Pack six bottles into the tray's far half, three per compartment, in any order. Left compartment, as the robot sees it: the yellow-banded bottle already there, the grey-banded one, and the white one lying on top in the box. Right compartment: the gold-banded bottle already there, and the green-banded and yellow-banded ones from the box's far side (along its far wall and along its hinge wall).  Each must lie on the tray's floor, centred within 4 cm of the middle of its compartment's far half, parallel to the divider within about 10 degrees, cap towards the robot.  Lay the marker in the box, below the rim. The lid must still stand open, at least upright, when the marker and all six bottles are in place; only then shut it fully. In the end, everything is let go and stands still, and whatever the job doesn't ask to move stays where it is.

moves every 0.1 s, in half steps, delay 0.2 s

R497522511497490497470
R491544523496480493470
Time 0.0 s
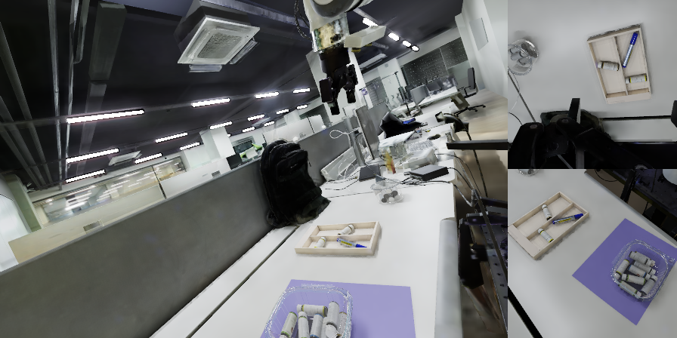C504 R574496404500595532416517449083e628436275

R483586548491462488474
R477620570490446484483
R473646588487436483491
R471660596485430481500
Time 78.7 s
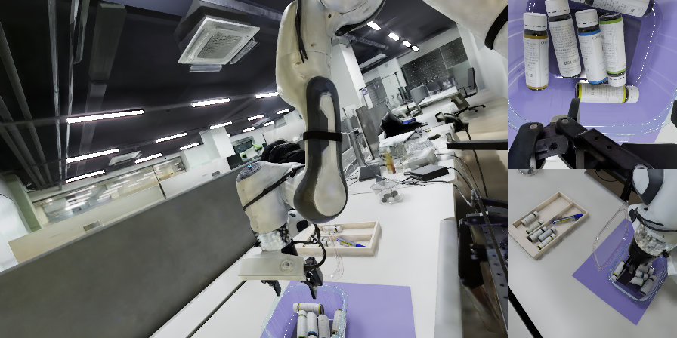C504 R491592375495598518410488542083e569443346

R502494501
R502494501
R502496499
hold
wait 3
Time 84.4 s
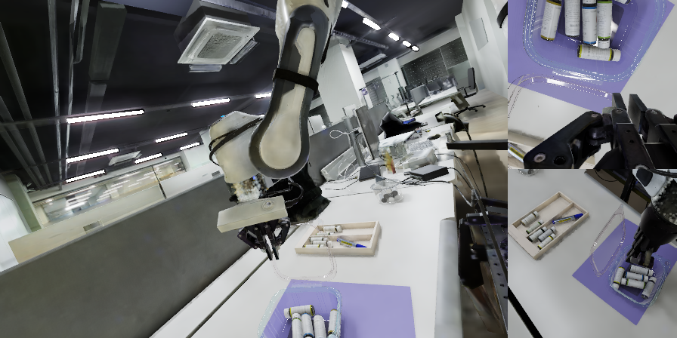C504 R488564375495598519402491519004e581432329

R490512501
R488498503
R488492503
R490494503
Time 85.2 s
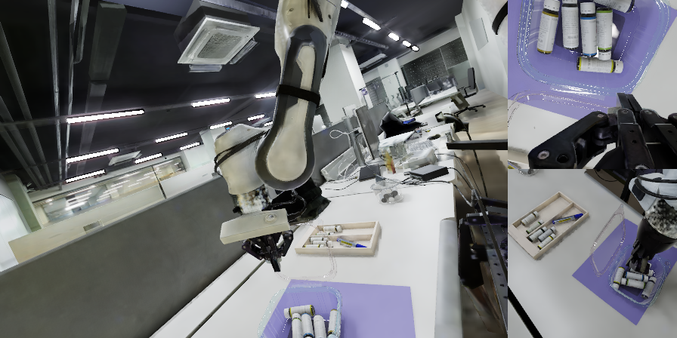C504 R487570374494599516403491521000e578434334

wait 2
R497524503502500501500
R491546504505498503500
R481578507508498506500
R473606507508496508500
R471606508506496507500
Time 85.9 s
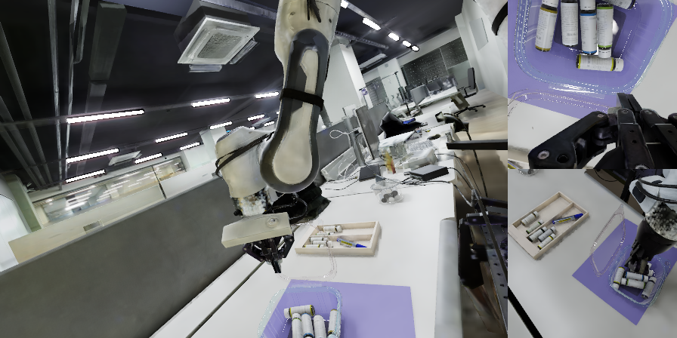C504 R487572375494598519403490520000e577435335

R469596508504496507500
R471586514
R472580520
R476572521
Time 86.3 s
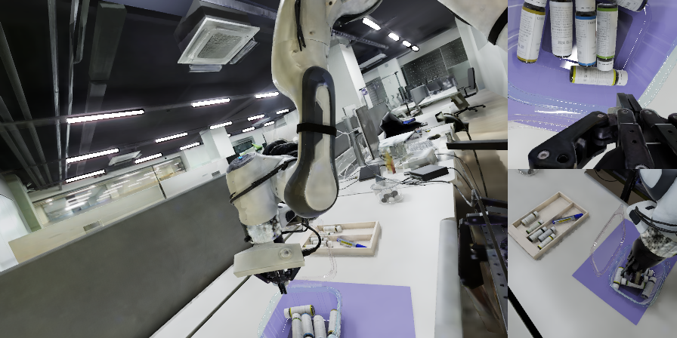C504 R485586376491597523402487517000e569442342

R478566518
R479552514
R480540511
R484526508
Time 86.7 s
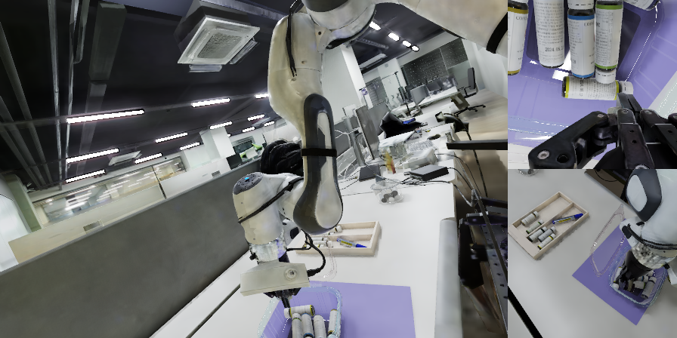C504 R483597378490597524402486517000e562448347

R485514506
R492512502
R496510501
R498510501
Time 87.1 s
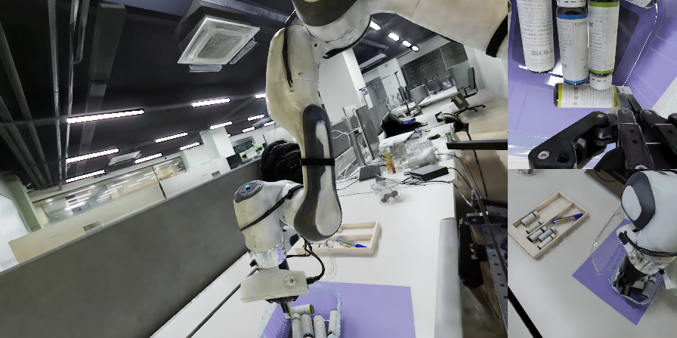C504 R481600379490597524402485517000e560451348

R500512500
R500512500
R500512500
R508510498
R515510496
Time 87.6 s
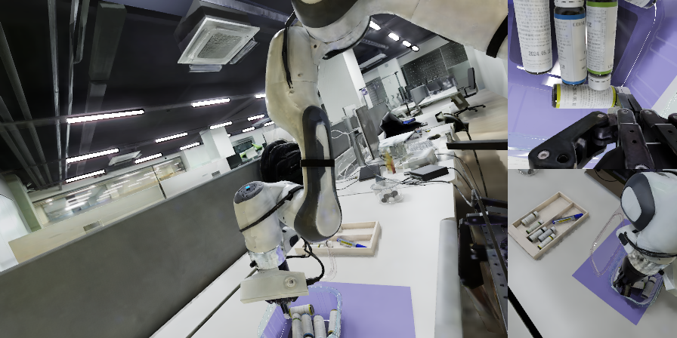C504 R481600379489596524402485517000e559452348

R523510494
R533510491
R540510488
R548510486
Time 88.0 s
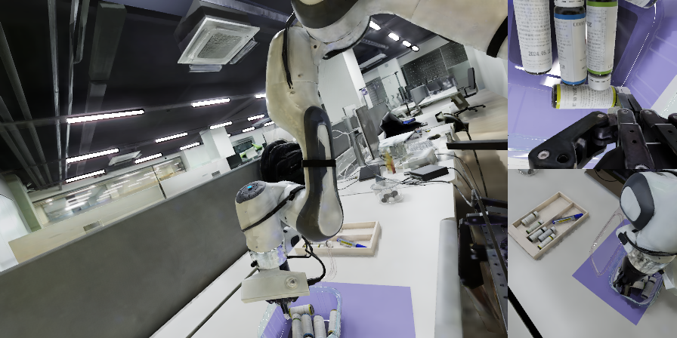C504 R481601380488596524403484516000e559452348

R548510486498502494500
R548510486498502492500
R546510486498502492500
R546510486498502492500
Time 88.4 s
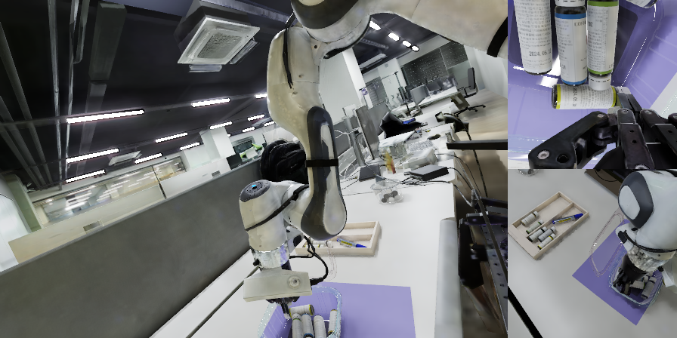C504 R481601380486596524403482516000e559452348

R546510486498502492500
R546510486498502492500
R546510486498502492500
R546510486498502492500
R546510486498502492500
R546510486498502492500
R546510486498502492500
R546510486498502492500
R546510486498502492500
R500500500500500500500
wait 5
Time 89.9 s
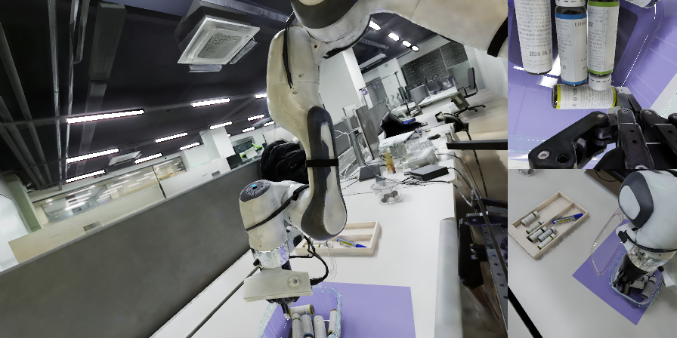C504 R481601379486596524403482516000e559452348

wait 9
R508502498
R515502496
R521502493
R527502491
R530502490
R534502489
R534502489
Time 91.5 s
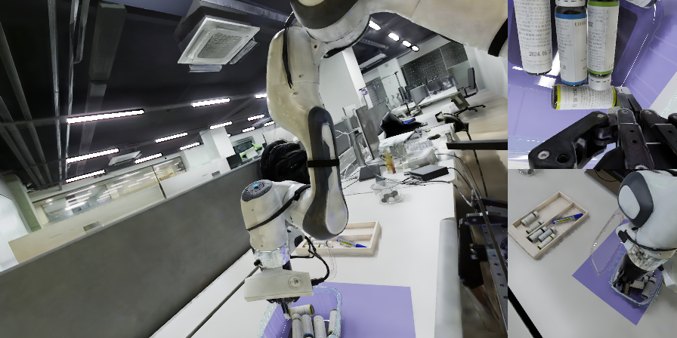C504 R481601380484596524403480515000e559452347

R534502489
R534502489
R534502489
R534502489
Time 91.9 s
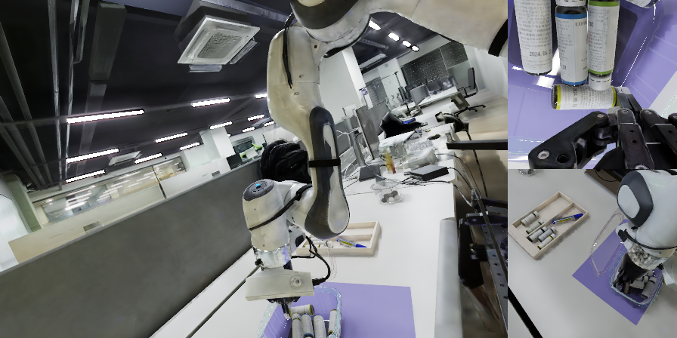C504 R481601380484596524403480515000e559451347

R532502490
R532502490
R532502490
R532502490
R532502490
R532502490
R532502490
R532502490
R532502490
R532502490
R532502490
R532502490
R542506485
R551508483
R561508480
R568510476498502494500
R572510475498502492500
R572510475498502492500
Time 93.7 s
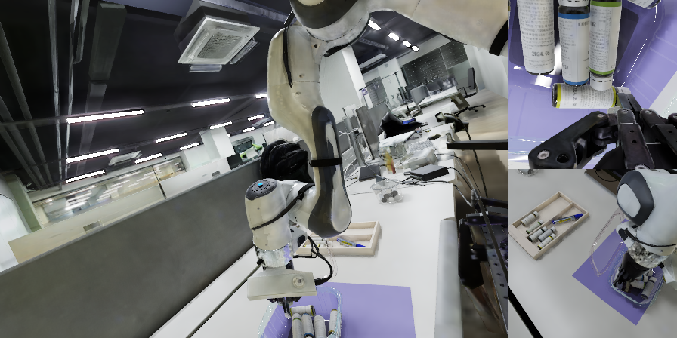C504 R482600379482595524404478515000e559451346

R564512475498502492500
R554512478498502492500
R537510482498502492500
R523508486498502492500
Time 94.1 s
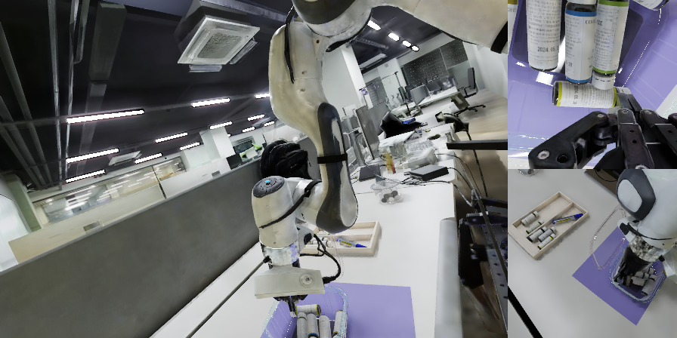C504 R486600379482595525404478515000e559450345

R522508488498502492500
R522508488498502492500
R524508488498502492500
R524508488498500492500
R524508488498500492500
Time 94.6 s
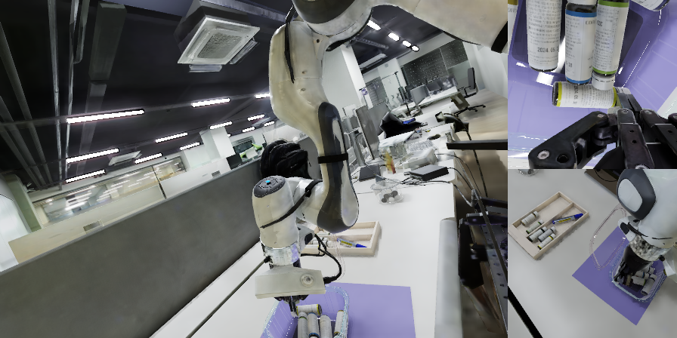C504 R486600379482595525404478515000e559450345

R524508488498500492500
R524508490498500492500
R524508490498500494500
R524506490498500494500
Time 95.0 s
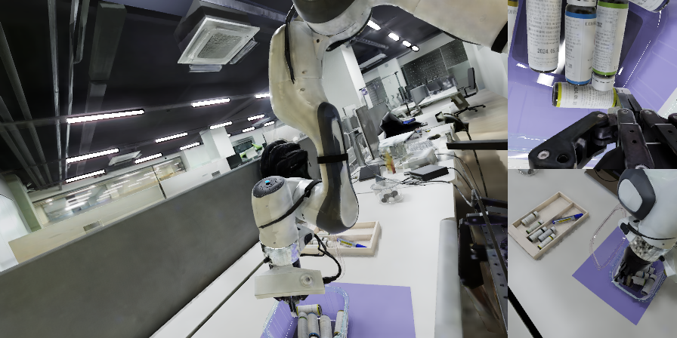C504 R486600378483595524403479515000e559450345

R524506490498500494500
R524506490498500494500
R525506492498500494500
R525506492498500494500
R529494486498500494500
R537480482498502494500
R544458478498508492500
R548436479497514488500
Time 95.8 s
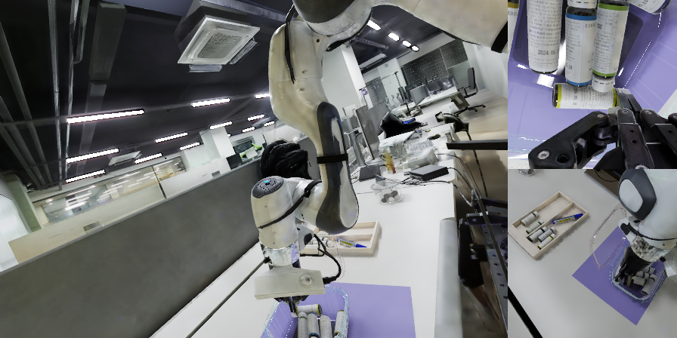C504 R486600378483596524403479515000e560449345

R544424480499522488540
R538416486499526488540
R527428493501526489540
R520446497501524489540
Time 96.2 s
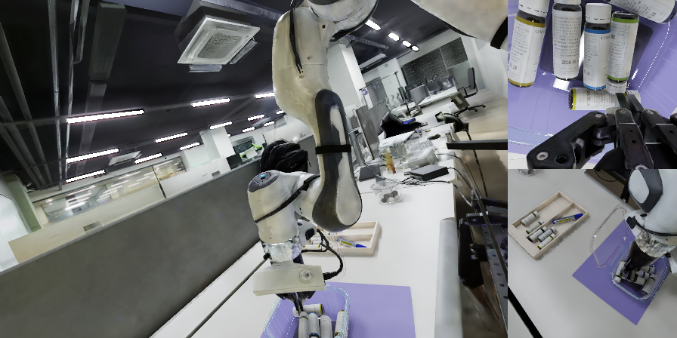C504 R491597374491597522404485524007e563445343

R508474506502516493540
R496496516503508497540
R493518520504504501540
R489536521504504501539
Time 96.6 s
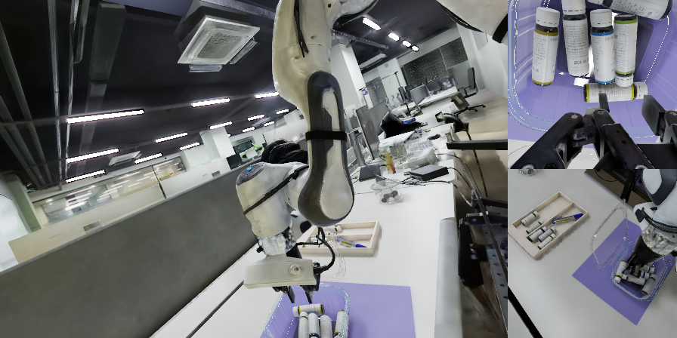C504 R494593372498598522407491535040e566442340

R485546522505502503531
R477550523503500505523
R470532520504500507515
R468514519502500508507
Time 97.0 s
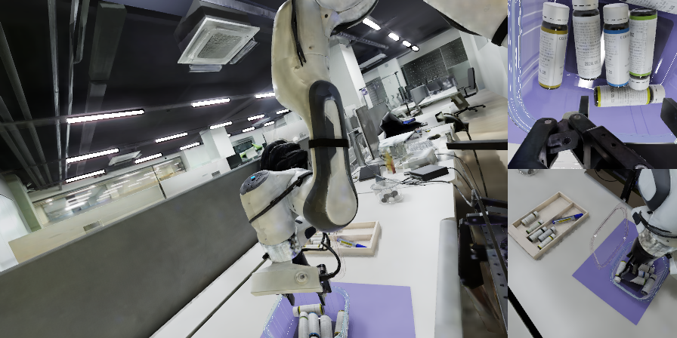C504 R497598373502598522407493536072e564444341

R467498517504500509500
R467488517504500509500
R469486516504500509500
R471486514504500509500
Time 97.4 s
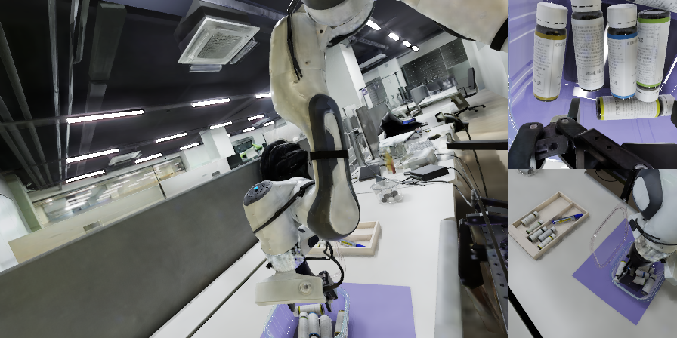C504 R497603373502598521407494536083e561448343

R476488512504500507500
R486492508
R495496503
hold
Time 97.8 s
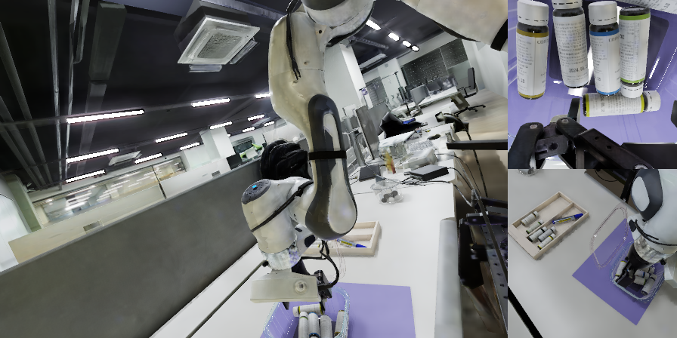C504 R493602375499597523407491536083e561448343

hold
hold
R508508500496498501500
R512514499494496502500
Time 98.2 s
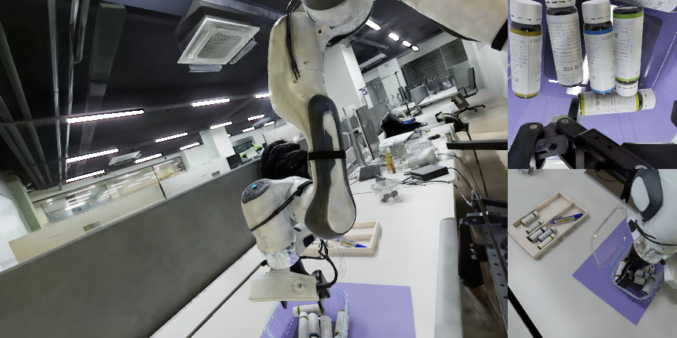C504 R493601375498597523407490536083e560448343

R512520499494496502500
R512524499496496501500
R510522499
R506520500
R504520501
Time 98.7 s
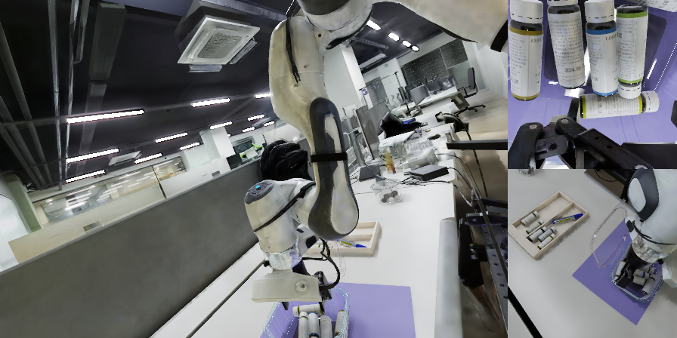C504 R493603375497597522407489535084e560448344

R504520501
R504520501
R504520501
R504520501
R504520501
R504522501
R504524501
R504528501
R504530501
R504532501
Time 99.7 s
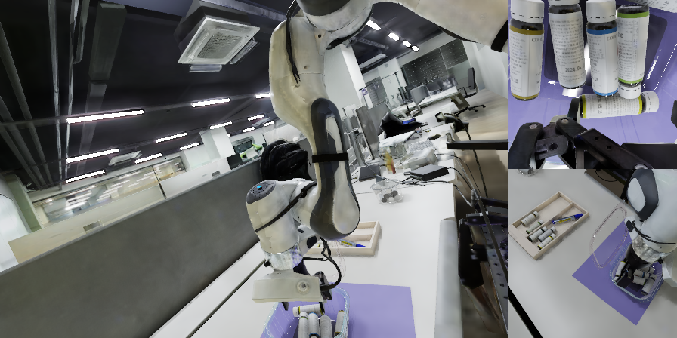C504 R493603376496597522407488534084e560449344

R506534498
R506534498
R508534498
R508534498
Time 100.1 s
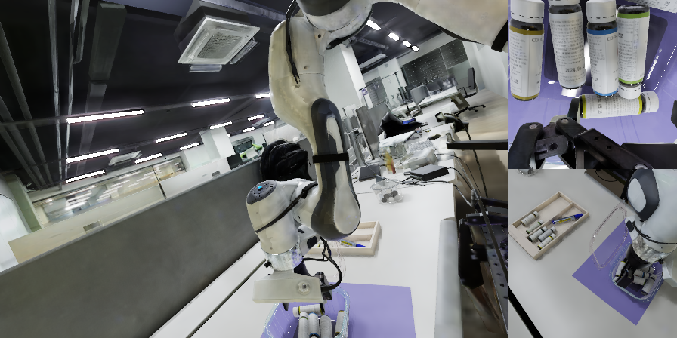C504 R493603375496597523407488534084e560449344

R508534498
R508534500
R508534500495500497500
R508534498495500497500
R508534498495500497500
R508532498495500497500
R508532498495500497500
R508532500495500497500
R508532500495500497500
R508532498
R508532498
R508532500
R519522495493502498500
R532510488493502496500
R544504485493502496500
R553500480493502496500
R545494484493502498500
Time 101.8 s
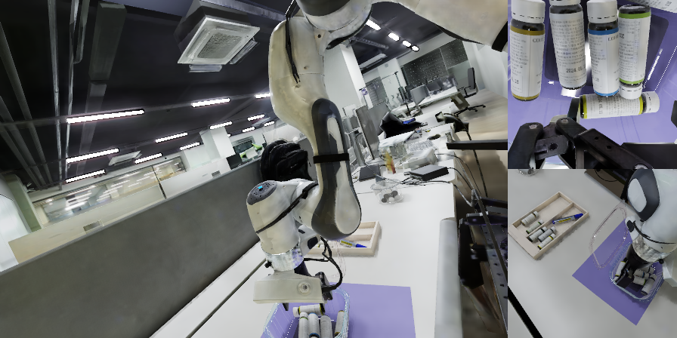C504 R494603375496597523407488534084e560449344

R532486488
R527484491
R525484492
R508490498
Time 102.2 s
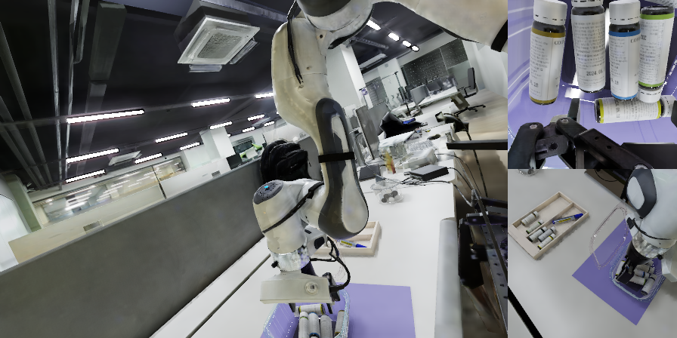C504 R497605374497598521407489535084e560449344

R493494504
R487500505
R483508506
R485514506
R488518503
R492516500
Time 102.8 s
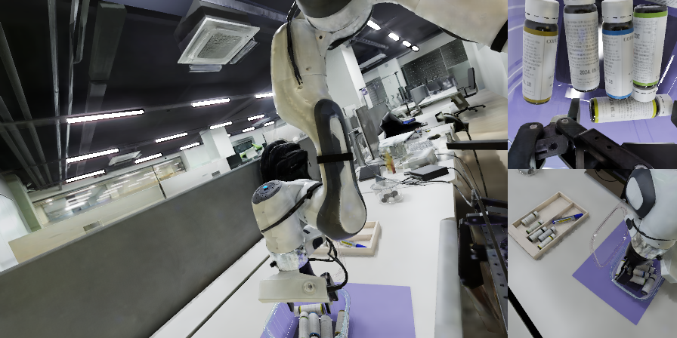C504 R496605375496598521407489536084e560449345

R496516499
R499516496
R501514496
R503514495
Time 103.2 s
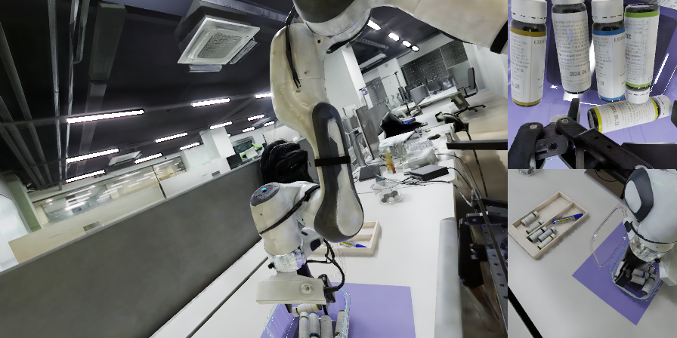C504 R494605376496598521407488536084e559450345

R505514495
R505512495
R507512494
R507512494
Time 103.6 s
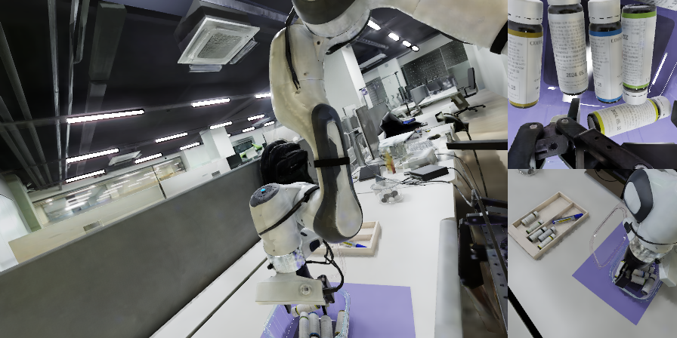C504 R494606376496598521407488536084e559450345

R507512494
R507512496
R507512496
R507512496
R507512496
R507512496
R513504493
R516498492
R516498492
R516498492
R513500493
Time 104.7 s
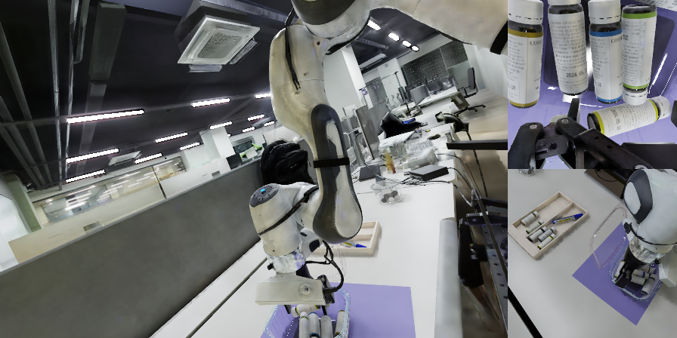C504 R493606376496598521407488535084e559450345

R509502494
R509502494
R509502494
R509502494
R509502494
